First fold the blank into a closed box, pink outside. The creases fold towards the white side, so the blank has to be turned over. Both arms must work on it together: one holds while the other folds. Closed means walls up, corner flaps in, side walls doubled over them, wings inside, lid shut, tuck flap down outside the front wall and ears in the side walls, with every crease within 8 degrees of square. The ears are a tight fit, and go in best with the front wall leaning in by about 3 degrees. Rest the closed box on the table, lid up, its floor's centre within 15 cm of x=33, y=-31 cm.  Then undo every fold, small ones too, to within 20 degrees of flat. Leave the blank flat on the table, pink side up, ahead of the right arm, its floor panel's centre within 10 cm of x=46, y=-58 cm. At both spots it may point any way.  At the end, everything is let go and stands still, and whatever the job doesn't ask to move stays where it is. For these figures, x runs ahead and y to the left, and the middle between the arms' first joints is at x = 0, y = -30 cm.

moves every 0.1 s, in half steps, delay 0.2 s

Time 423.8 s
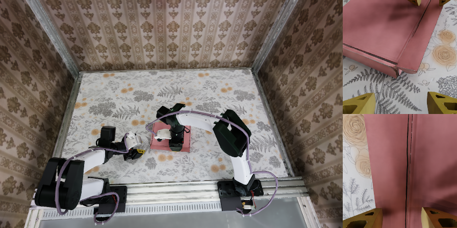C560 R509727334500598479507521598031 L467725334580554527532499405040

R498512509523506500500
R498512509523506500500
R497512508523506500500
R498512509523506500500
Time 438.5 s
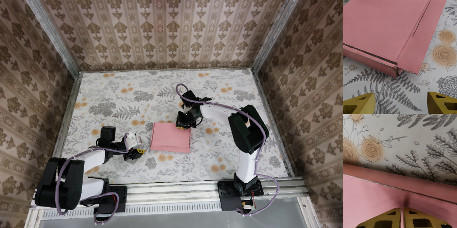C560 R510728360457590502590543491000 L467725334580554527532499405040

R500488507481466486500
R503484500478464486500
R505482494475462486500
R507482490472462487500
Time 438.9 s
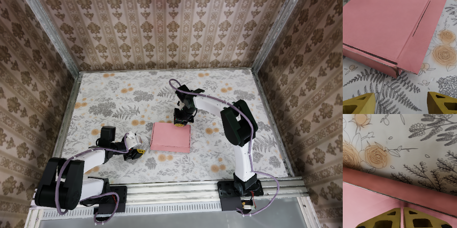C560 R508727363465593490594535498000 L467725334580554527532499405040

R510482487472462487500
R514484485471462485500
R515482484469462484500
R517484480475472486500
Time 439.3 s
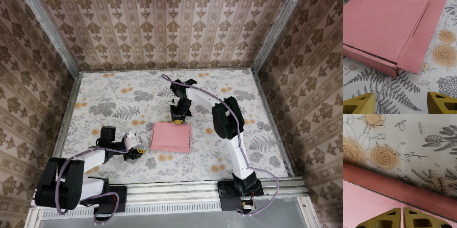C560 R507725365476593473595529513000 L467725334580554527532499405040

R521488476482482491500
R525488471486490492500
R515488484492494497500
R509490492497496498500
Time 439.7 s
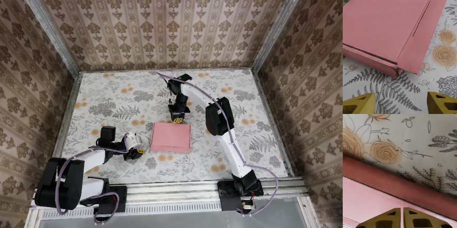C560 R508725364483591462594526520000 L467725334580554527532499405040

R506492495
R504492498
R502492501
R500494503
